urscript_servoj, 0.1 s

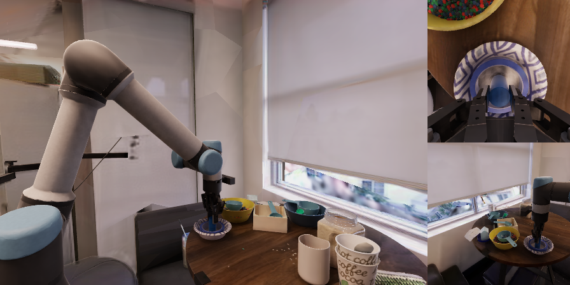R joints -176 -72 114 -131 -90 -4, 512 171 67, 0 0 -100, 15 -99 0, 27. Camera 163 -551 414, 44 89 -6, 90 -44 -1
servoj([-3.0695, -1.2608, 1.9845, -2.2931, -1.5700, -0.0780])
rq_move(173)

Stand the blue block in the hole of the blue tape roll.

servoj([-3.0699, -1.2591, 1.9918, -2.3021, -1.5700, -0.0784])
rq_move(105)
